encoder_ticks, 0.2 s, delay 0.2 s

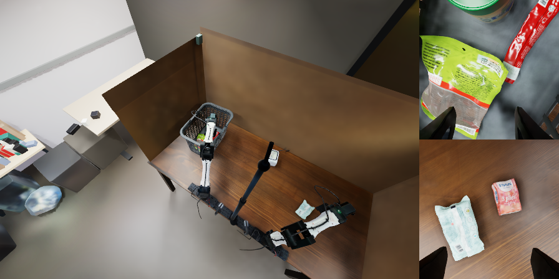R joints -34 89 80 -56 0 0, 305 -457 193, 34 -23 -91, -56 -83 0, 75. L joints 27 133 131 -78 -10 2, 420 507 138, 9 22 -97, 45 -88 -16, 49. Camera -250 27 1274, 46 33 -82, 58 -82 0
1662,3061,2953,1411,2047,2045,75,2359,3566,3539,1160,1939,2069,49

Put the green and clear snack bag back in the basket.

1662,3061,2953,1411,2047,2045,75,2390,3546,3811,1013,2002,2057,50
